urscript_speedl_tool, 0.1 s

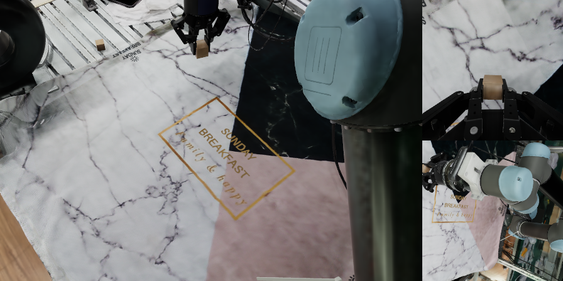R 0 666 765, 0 100 0, 92 0 39, 30. Camera 728, 3 81 59, 100 -4 0

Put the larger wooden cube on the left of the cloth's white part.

speedl(in_tool([-0.004, -0.488, 0.000, 0.00, 0.01, -0.67]), a=5)
rq_move(255)
